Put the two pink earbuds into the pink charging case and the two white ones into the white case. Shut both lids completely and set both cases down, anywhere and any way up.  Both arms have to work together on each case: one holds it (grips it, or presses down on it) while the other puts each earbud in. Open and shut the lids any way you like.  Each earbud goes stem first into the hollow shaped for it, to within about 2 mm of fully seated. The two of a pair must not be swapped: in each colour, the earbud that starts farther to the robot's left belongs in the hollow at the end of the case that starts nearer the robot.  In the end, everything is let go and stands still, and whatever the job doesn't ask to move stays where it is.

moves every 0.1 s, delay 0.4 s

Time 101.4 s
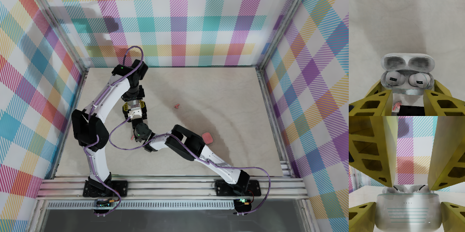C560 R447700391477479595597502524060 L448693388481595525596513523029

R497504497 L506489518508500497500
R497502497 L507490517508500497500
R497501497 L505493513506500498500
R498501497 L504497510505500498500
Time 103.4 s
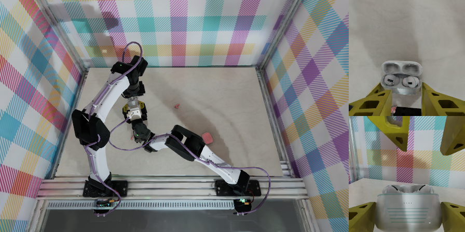C560 R446706390475487596597496525060 L448689394484593532596508525033

R520536507471501495490 L479494494495495502500
R519541503471502494490 L483496493495496502500
R516543498471502494490 L488500492495497502500
R513538496471502495490 L492502491495498502500
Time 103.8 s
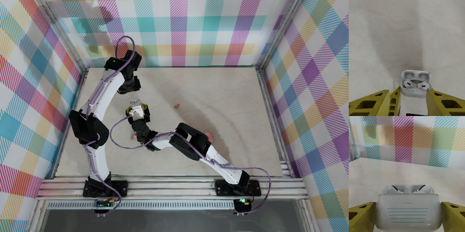C560 R449711391475508596597498525060 L443684396483593533595507531035

R509526495474502497490 L493503492495499502500
R508519495477502499490 L493502492496499502500
R509516493483502499490 L493502493496499501500
R509516491487502500490 L493502493496499501500
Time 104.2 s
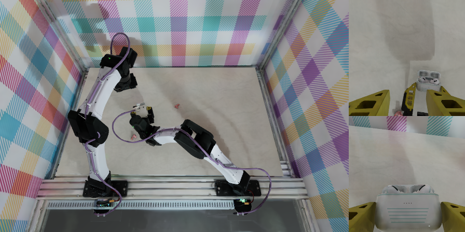C560 R454724391478535591597496525060 L440683397482593532594507533035

R509514491490502500490 L494502494497499501500
R507511491492502501490 L497501496
R508512491493502500490 L500500497
R508511493494502500490 L500500498
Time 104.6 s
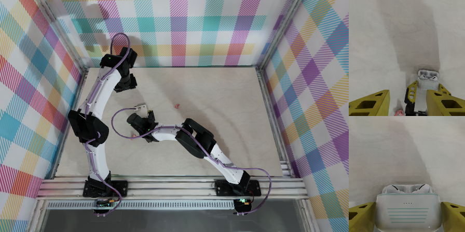C560 R455730389480551584597498524060 L439683396481593530594508533035

R508509494495501500490
R507508495496501499490
R507508495496501499490
R507508495496501499490
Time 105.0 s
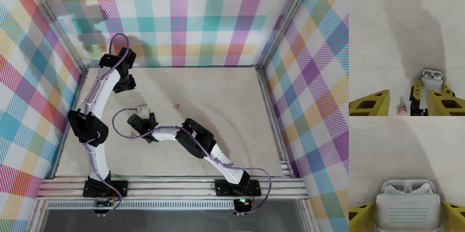C560 R455732388481554582597500522060 L439683395480594528594510534035

R507508495496501498490
R507508495496500498490
R507508495496500498490
R507508495496500498490
